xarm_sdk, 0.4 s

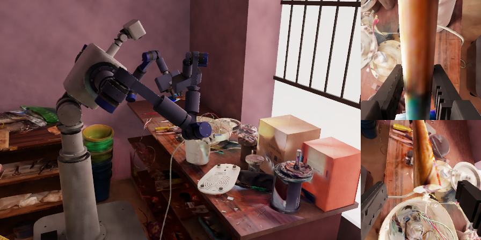R 442 -59 375, 23 62 -75, 96 0 30, 55. L 459 115 295, 24 -53 -81, -97 -9 -22, 21. Camera -243 -1652 849, 36 87 -34, 93 -38 0
right.set_servo_cartesian([441.7, -58.6, 374.9, 158.5, -36.3, 103.0])
right.set_gripper_position(574)
left.set_servo_cartesian([459.4, 115.1, 294.7, -164.8, -32.5, -92.7])
left.set_gripper_position(214)

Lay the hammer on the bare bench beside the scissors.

right.set_servo_cartesian([438.3, -54.7, 373.8, 156.9, -30.3, 102.5])
left.set_servo_cartesian([472.1, 221.1, 270.4, -168.9, -29.3, -75.9])
left.set_gripper_position(0)
